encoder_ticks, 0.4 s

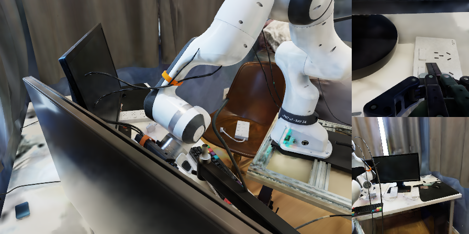R joints 72 38 -12 -114 156 148 19, 317 618 61, 23 81 -54, 97 -26 2, 4. Camera -25 877 588, 48 -71 -51, -83 -56 0
2872,2484,1916,748,3824,3730,2263,4

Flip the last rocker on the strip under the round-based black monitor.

2872,2320,1897,556,3806,3685,2226,65
